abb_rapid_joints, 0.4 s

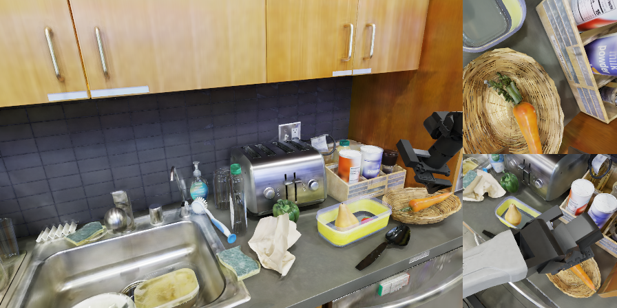R joints -24 133 124 -53 -10 -85, 511 -243 129, 49 -3 -87, 78 -45 45, 74. Camera -3 607 532, 89 -32 -33, -36 -93 -6
MoveAbsJ [-24.1,133.5,123.7,-52.6,-10.0,-84.8], vmax, fine, tool0;
g_MoveTo 74.0;

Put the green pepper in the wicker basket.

MoveAbsJ [-18.9,126.2,116.6,-47.4,-13.8,-68.9], vmax, fine, tool0;
